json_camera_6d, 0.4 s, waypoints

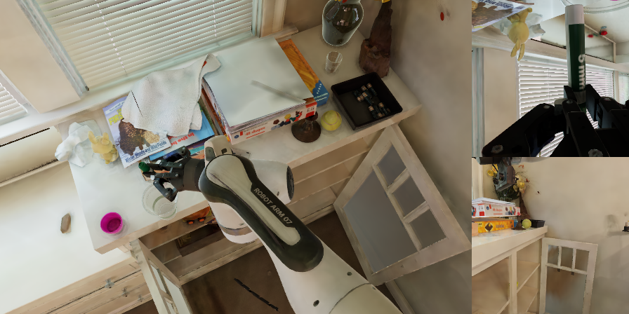R -202 33 844, -90 -6 43, -26 87 -42, 18. Camera 979, -1 -45 -89
{"arm": {"position": [-0.202, 0.033, 0.844], "rotation": [0.350, 0.492, 0.797, -0.258, 0.868, -0.423], "gripper": 0.018}}

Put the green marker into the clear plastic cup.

{"arm": {"position": [-0.216, 0.071, 0.859], "rotation": [0.348, 0.482, 0.804, -0.214, 0.876, -0.433], "gripper": 0.000}}
